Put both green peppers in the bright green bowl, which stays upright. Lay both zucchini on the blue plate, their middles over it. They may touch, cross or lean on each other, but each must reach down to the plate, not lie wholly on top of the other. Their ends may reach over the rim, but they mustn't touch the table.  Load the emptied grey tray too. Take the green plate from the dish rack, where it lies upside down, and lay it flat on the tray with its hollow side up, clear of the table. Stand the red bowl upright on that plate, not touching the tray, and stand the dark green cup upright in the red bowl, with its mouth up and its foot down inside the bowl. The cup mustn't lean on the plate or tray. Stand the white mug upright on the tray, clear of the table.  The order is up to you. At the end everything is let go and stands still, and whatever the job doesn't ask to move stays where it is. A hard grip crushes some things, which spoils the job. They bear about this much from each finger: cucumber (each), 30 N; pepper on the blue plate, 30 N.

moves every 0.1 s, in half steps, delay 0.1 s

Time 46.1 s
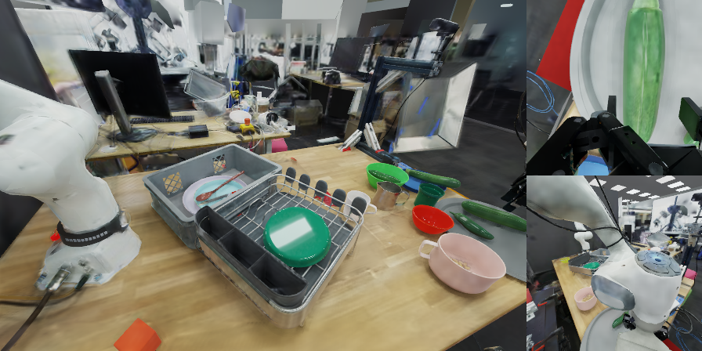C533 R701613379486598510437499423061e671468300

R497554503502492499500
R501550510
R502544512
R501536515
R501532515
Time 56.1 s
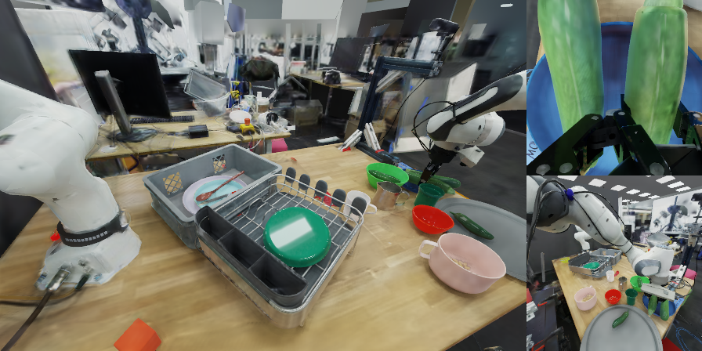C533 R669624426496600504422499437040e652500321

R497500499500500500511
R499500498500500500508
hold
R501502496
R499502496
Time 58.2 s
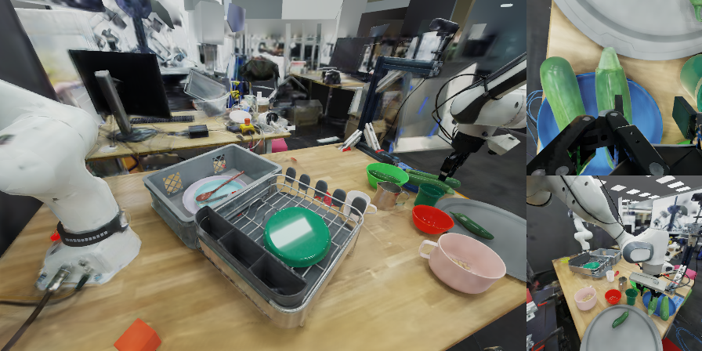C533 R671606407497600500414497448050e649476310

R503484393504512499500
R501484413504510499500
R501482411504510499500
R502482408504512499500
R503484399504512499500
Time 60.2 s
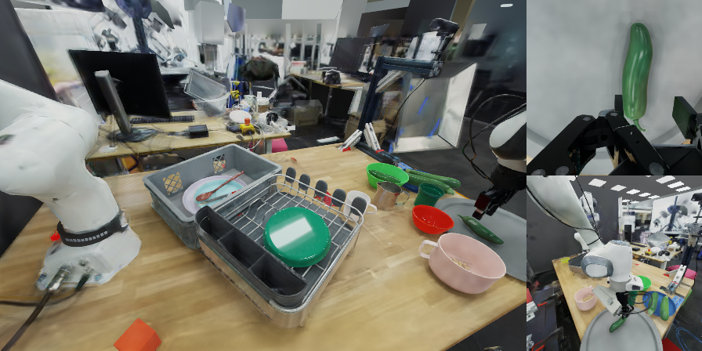C533 R674614368500600497406499466050e648462297

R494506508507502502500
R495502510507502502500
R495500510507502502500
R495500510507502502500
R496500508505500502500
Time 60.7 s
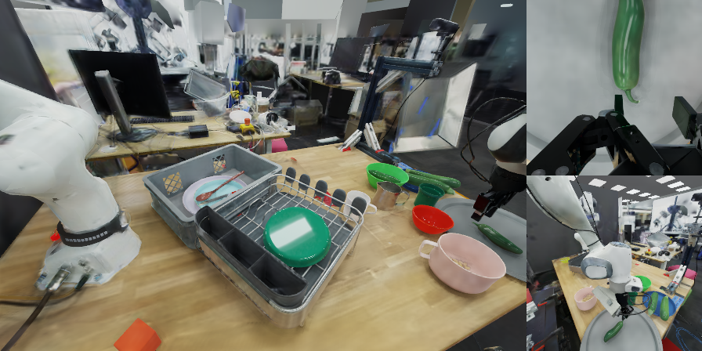C533 R674615368500600497406499467050e648463298

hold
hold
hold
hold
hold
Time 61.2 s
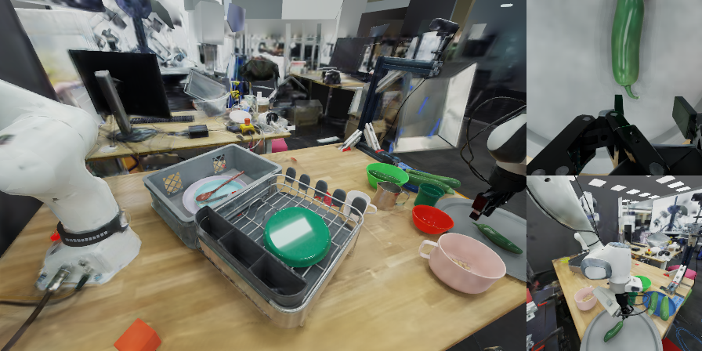C533 R673615369499600499406499467050e648463298

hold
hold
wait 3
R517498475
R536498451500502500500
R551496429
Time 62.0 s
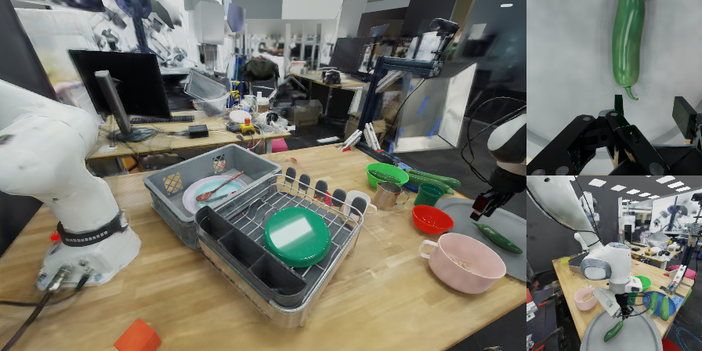C533 R675616367500600499406499466050e649463298

R544492438
R538502444502502499500
R526512455
R517518464503502501500
R508526476
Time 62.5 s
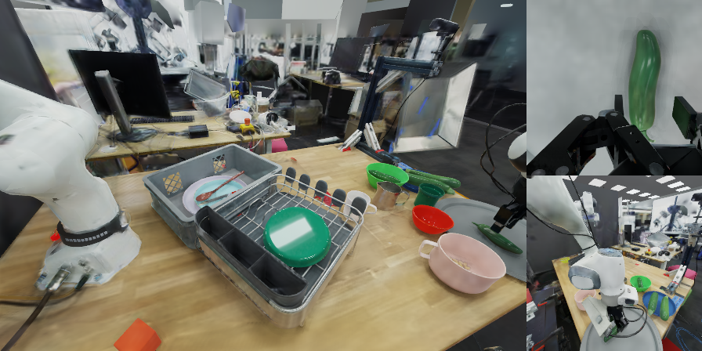C533 R683618357500600499405500468050e653462297

R505530490
R502534499
R501534502
R501534504
R503530508
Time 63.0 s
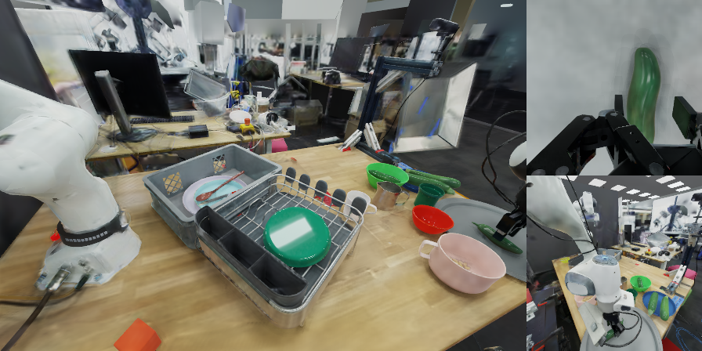C533 R682622354499600500405499468050e655463298

R503528509
R505522513
R505520515
R505520515
R505516515
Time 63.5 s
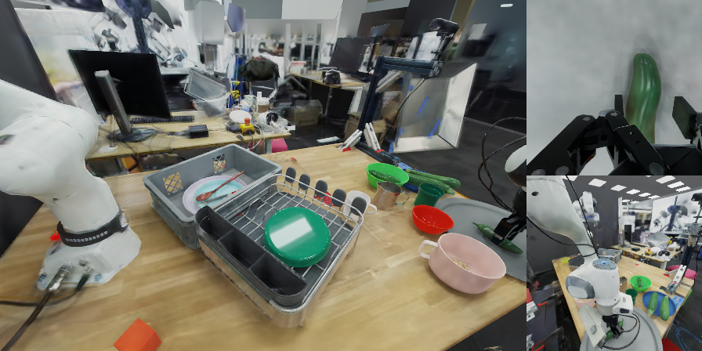C533 R682625354499600500405499468050e656465300

R505514513
R505512513
R505510513
R505508513
R505508513
R504508511500500500475
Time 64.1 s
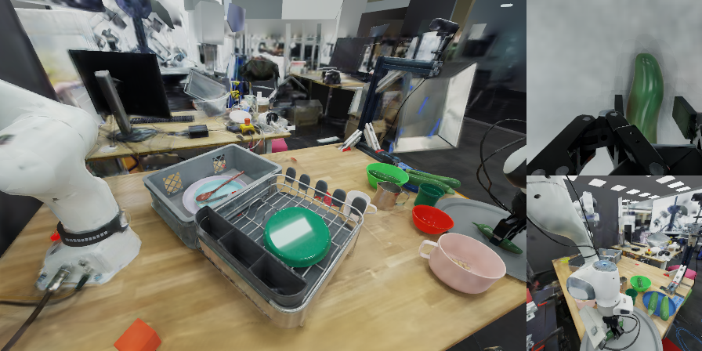C533 R683626355499600500405499468050e656466301

R503506508500500500475
R501504504500500500478
R499502503500500500489
hold
hold
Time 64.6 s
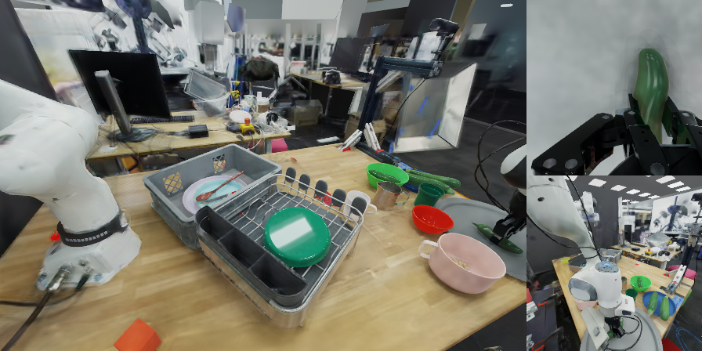C533 R683627356500600500405500468026e656466301

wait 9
R499478498
R499458498
R493422505502492499500
R488392508502482499500
R485404499500484500500
R486428486498488501500
R491458474496494501500
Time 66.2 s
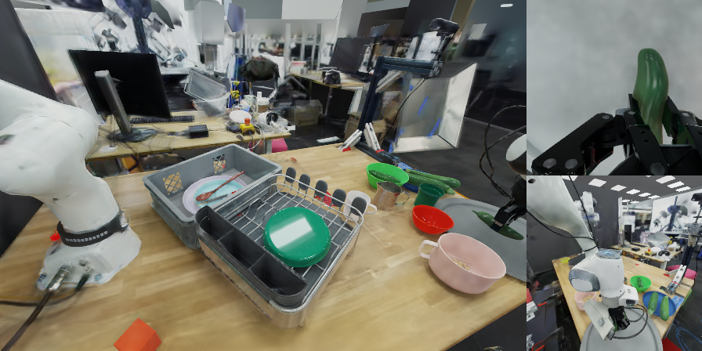C533 R682616361500600504407502462026e654462297

R497480467494496500500
R500490468493498498500
R501490472493498498500
R500488481
R496486489
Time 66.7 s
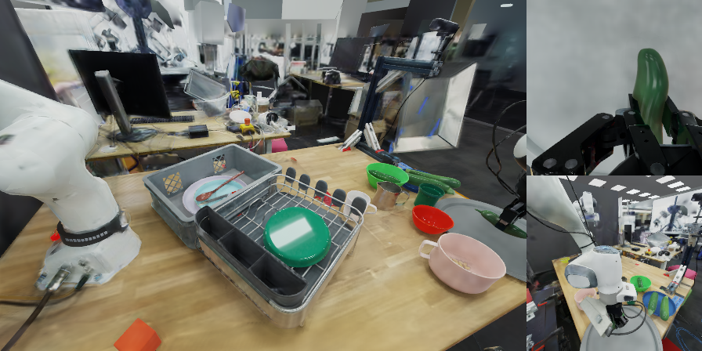C533 R682615358501600502408501460026e653459294

R496490495
R497494499
hold
hold
R503504503
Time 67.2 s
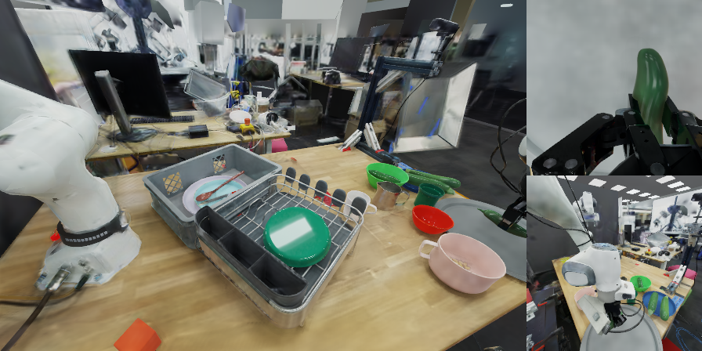C533 R681613357500600501408501461026e653458292

R503504503
R503504503
R501504504
R501504504
R501504504
R501504504
R501504504
R501504504
R501504504
R501504504
R501502504
R502500506
R501500504
hold
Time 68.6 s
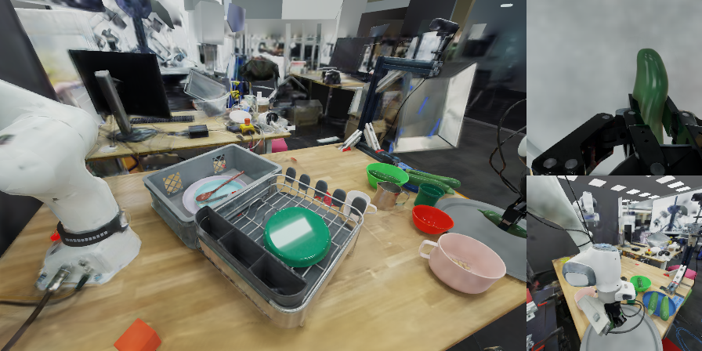C533 R681613357501600501408501461026e653458292

hold
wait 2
R493470509502492499500
R485442518502486499500
R466432537504480501500
R448430550504478501500
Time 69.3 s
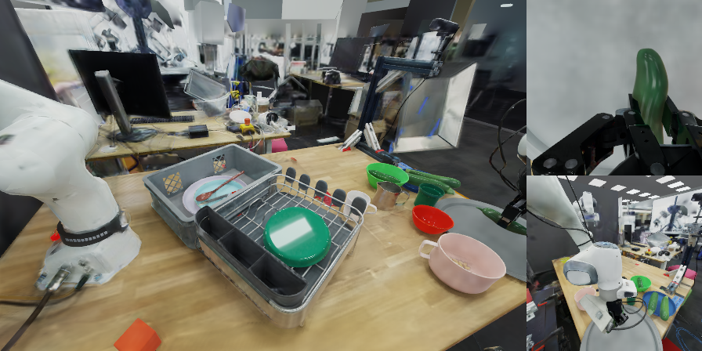C533 R681610360502600502410503456025e652457291

R438438553503480503500
R435458557503480501500
R434474559502480499500
R433486564502480499500
R448496550500484500500
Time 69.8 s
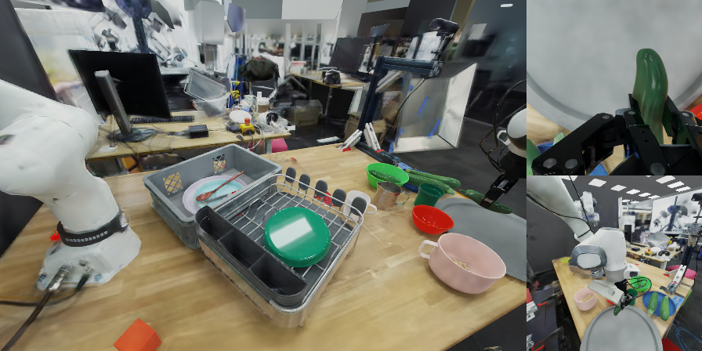C533 R670602372502600506417505444025e649456289

R447502555500484500500
R447506559499482498500
R440506570499480498500
R448506556499482498500
R445506560499482498500
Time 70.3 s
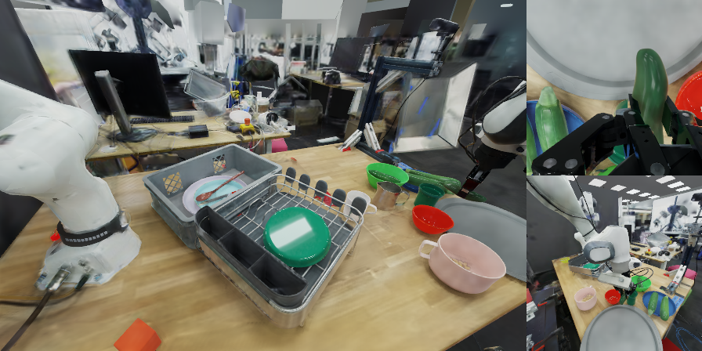C533 R659601383502600508424507435025e646459293

R443506562499480498500
R438504571499478498500
R448504558500482500500
R447506561500482500500
R446506563499480498500
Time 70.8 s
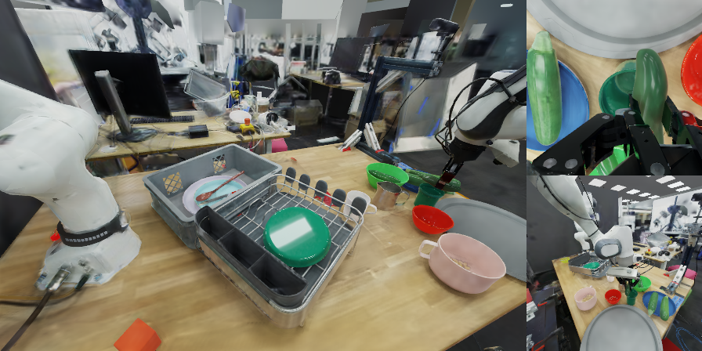C533 R650601394503600510431509428025e642463298

R439506572501476497500
R447506559499478498500
R443506562499478498500
R444508564499476498500
R439506572501474497500
